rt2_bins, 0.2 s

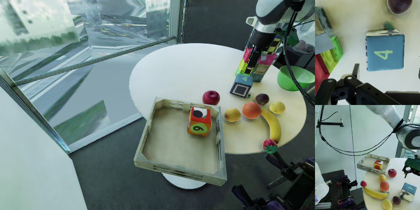R 591 -228 134, -2 1 -100, -45 89 2, 88. Camera 315 448 518, 58 -38 -72, -55 -84 0

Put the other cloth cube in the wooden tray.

0 128 128 124 128 128 128 0
